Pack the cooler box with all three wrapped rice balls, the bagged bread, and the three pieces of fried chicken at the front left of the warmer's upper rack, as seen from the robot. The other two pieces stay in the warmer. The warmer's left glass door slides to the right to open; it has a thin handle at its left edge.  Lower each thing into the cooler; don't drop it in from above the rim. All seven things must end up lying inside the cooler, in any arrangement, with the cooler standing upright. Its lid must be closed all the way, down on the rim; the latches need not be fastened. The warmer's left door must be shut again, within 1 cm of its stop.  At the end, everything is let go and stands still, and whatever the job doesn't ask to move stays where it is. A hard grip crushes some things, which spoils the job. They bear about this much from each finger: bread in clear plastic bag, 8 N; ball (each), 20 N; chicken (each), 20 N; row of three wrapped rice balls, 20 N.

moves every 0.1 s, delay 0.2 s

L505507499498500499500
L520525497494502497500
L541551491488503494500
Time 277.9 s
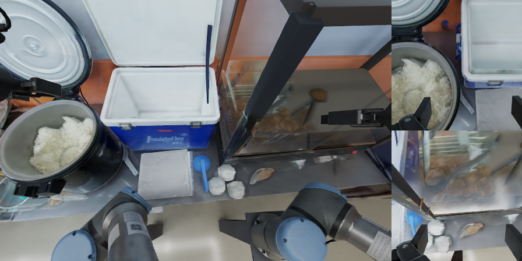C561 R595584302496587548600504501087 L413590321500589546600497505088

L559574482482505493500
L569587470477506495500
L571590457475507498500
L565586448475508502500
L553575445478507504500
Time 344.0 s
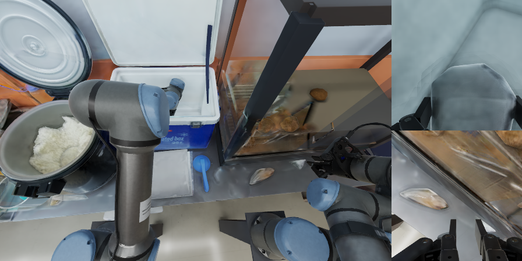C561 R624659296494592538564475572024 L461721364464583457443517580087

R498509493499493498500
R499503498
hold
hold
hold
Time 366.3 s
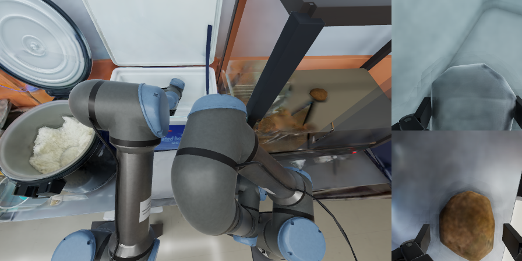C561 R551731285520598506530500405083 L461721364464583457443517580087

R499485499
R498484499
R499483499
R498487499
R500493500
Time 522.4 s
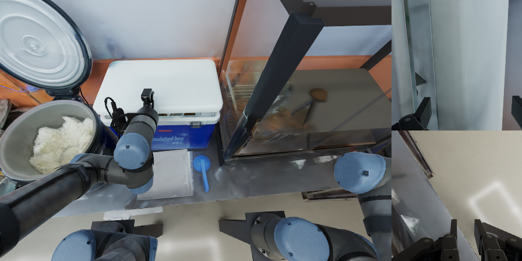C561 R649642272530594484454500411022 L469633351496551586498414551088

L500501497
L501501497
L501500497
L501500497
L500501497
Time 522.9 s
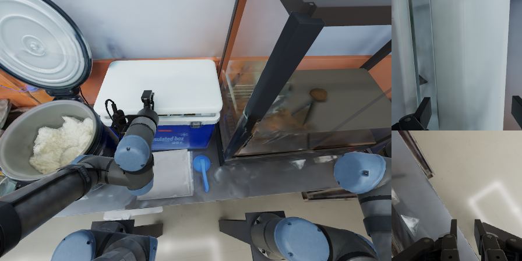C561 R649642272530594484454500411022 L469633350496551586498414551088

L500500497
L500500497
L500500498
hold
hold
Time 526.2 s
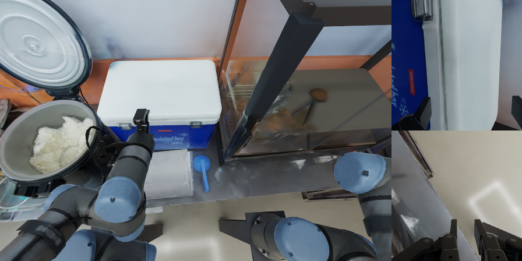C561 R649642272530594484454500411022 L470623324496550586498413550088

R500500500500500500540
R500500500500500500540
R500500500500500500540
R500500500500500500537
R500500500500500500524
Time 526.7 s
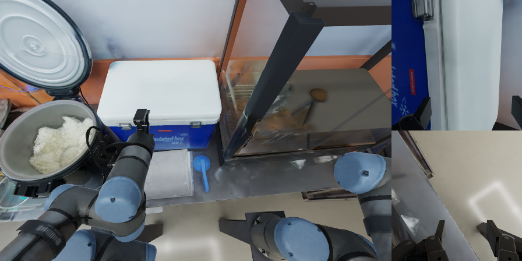C561 R649642272530594484454500411063 L470624324496550586498414550088

R500500500500500500512
hold
hold
hold
hold
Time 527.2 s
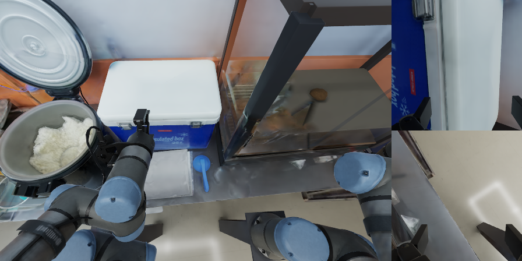C561 R649642272530594484454500411087 L470624324496550586498414550088

hold
hold
hold
hold
hold
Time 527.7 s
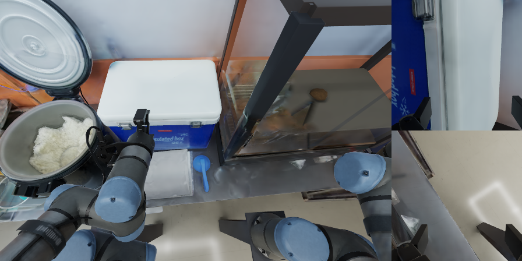C561 R649642272530594484454500411087 L470624324496550586498414550088

hold
hold
hold
hold
hold
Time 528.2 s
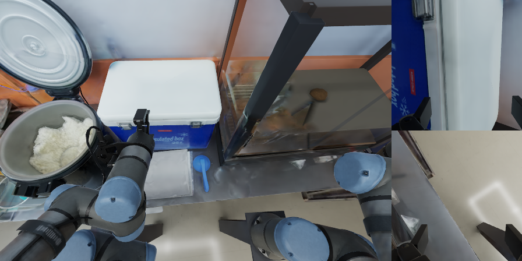C561 R649642272530594484454500411087 L470624324496550586498414550088

done
